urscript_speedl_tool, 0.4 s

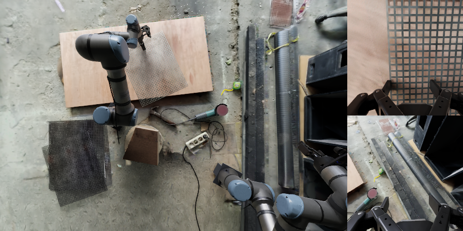R 628 732 -119, 23 87 43, 88 1 -48, 88. L -273 1284 645, 2 100 -4, 41 -4 -91, 87. Camera 1331, -1 100 4, 100 1 0

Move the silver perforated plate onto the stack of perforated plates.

speedl(in_tool([0.000, 0.000, 0.000, 0.00, 0.00, 0.00]), a=5) # right
rq_move(0) # right
speedl(in_tool([0.000, 0.059, 0.003, 0.00, 0.00, 0.00]), a=5) # left
rq_move(0) # left
